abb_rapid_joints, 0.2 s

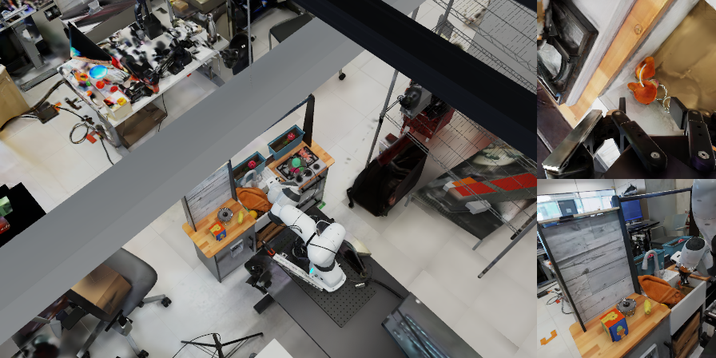R joints 11 84 -39 -88 -34 198 9, 661 -233 149, 43 -38 -82, -52 64 -57, 58. Camera -612 942 3153, 39 -34 -86, -64 -76 1
MoveAbsJ [11.0,84.4,-38.6,-88.0,-34.5,198.1,9.3], vmax, fine, tool0;
g_MoveTo 57.8;

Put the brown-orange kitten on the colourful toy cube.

MoveAbsJ [9.6,84.3,-37.8,-87.4,-35.6,198.8,9.1], vmax, fine, tool0;
g_MoveTo 58.0;
